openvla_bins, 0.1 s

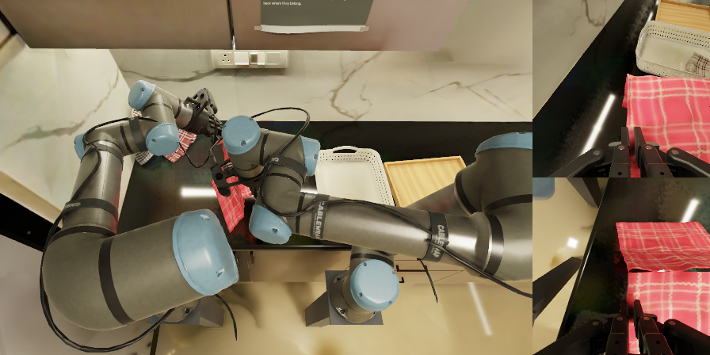R -31 38 845, 4 40 91, -37 -84 39, 9. L -120 -136 945, 63 21 74, 35 78 -52, 9. Camera 996, 1 -50 -86

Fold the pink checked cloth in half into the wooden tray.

128 128 128 128 128 128 0 128 128 128 128 128 128 0
